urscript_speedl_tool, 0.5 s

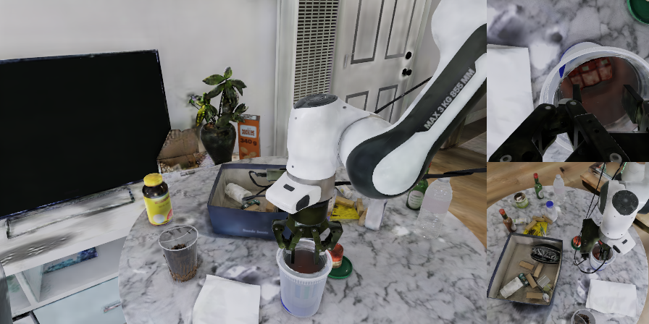R 121 466 466, 1 100 0, 99 -1 -10, 46. Camera 595, -1 45 89, 100 2 0

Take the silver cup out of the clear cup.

speedl(in_tool([0.000, 0.000, 0.000, 0.00, 0.00, 0.00]), a=5)
rq_move(121)
